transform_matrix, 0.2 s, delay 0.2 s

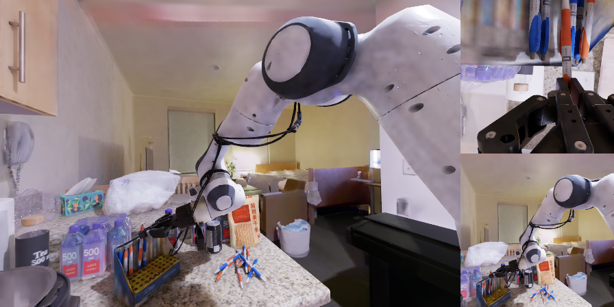R 707 130 171, 54 78 -32, -83 55 -7, 9. Camera 113 326 417, 70 -71 1, -71 -70 -2
matrix: -0.124 -0.834 0.538 0.707 -0.301 0.548 0.780 0.130 -0.945 -0.066 -0.319 0.171; gripper: 0.009

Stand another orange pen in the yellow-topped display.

matrix: -0.128 -0.833 0.539 0.705 -0.310 0.549 0.776 0.130 -0.942 -0.068 -0.328 0.170; gripper: 0.000
